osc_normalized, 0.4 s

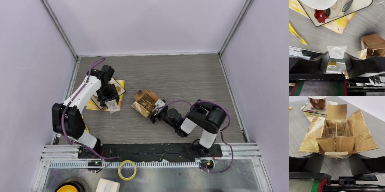R 246 -26 45, 68 70 -22, 73 -67 11, 81. L 247 213 134, 8 1 -100, 40 -92 2, 55. Camera -178 -1 944, 50 3 -86, -1 -100 -3

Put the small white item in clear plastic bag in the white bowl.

[0.000, 0.000, 0.000, 0.000, 0.000, 0.000, 0.08, 0.557, 0.345, -0.026, 0.002, -0.060, -0.012, -0.11]
